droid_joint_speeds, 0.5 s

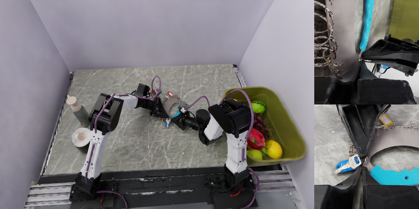R joints 21 118 26 76 -32 -8, 340 -81 25, 56 79 -24, 81 -58 0, 3. L joints -26 140 92 -8 59 -37, 367 -49 27, -13 -90 -42, -6 -41 91, 2. Camera -141 19 881, 57 -2 -82, -6 -100 -2

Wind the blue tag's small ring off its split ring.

[-0.01, 0.00, 0.00, 0.00, -0.01, 0.00, 1.00, 0.00, 0.00, 0.00, 0.00, 0.00, -0.01, 1.00]
